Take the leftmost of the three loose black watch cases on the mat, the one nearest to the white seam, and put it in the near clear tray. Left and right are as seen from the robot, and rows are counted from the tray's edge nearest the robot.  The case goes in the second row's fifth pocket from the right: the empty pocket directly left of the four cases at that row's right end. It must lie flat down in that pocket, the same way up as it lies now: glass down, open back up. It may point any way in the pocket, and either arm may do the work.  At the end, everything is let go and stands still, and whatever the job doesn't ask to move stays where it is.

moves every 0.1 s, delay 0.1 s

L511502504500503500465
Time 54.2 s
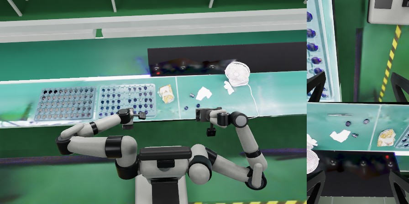C563 R567742356497583556400501493089e611734269 L456787356499600499507499400089e407699302

L522505510501506500465
L533507513500508500478
L534508514500508500500
L528505512501507500500e516506525
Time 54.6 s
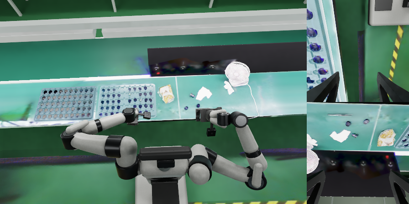C563 R567742356497583556400501493089e611734269 L467789361499600499497499400053e410703309

L528505512501507500500e517504524
L531505515501508500500
L534505516501509499500
L534507512500509500500
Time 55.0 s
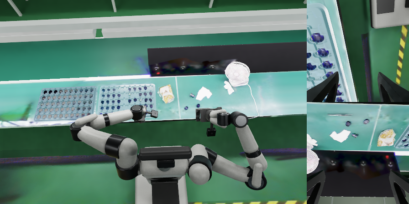C563 R567742356497583556400501493089e611734269 L478791366499600500487499401053e417706319

L533508513500508500500
L534506512501509500500
L534506513501509500500
L535507514500509500500
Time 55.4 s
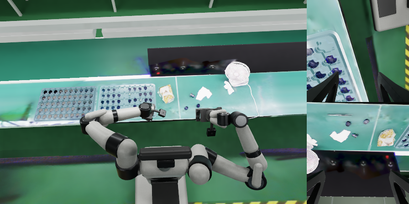C563 R567742356497583556400501493089e611734269 L490794371499600500476499403053e425711327

L533506513500508499500
L534505512501508499500
L535506514501508500500
L535506513500508500500
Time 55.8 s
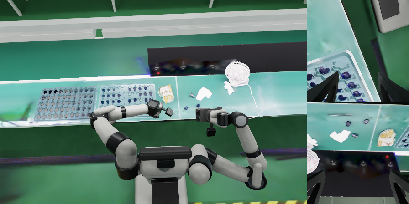C563 R567742356497583556400501493089e611734269 L502796376499600500465500406053e434714334

L535506512500509499500
L535506513501509499500
L534506512501508499500
L536506512500508499500
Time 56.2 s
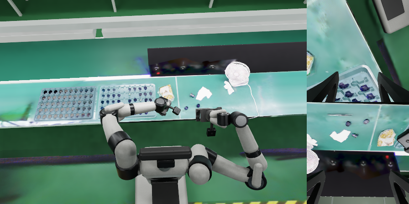C563 R567742356497583556400501493089e611734269 L515799382500600500454500411053e444718339

L536507513500508500500
L534506512500508500500
L536505510500508499500
L536506512500508499500
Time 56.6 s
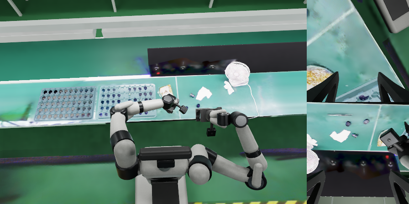C563 R567742356497583556400501493089e611734269 L527801387500600500444500417053e456721342

L532506510500507499500
L533506509500507499500
L535507511500508499500
L527505507500506500500
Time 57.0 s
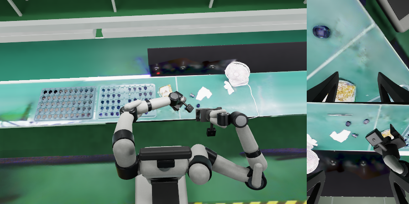C563 R567742356497583556400501493089e611734269 L539804393500600500435500424053e468723344

L527504505500506500500
L529506508500507499500
L522504506500504499500
L521505502
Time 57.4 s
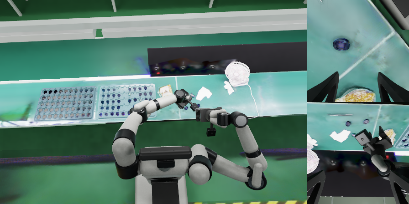C563 R567742356497583556400501493089e611734269 L548806396500600500430500429053e480724343

L520506505500502500500
L518506504
L517506501
L514508501
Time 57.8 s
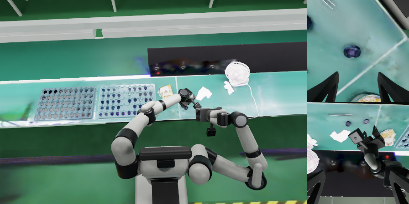C563 R567742356497583556400501493089e611734269 L553808399499600500429499430053e489724341

L510509501
L508508500
L507506499e504506498
L505506498e499509499
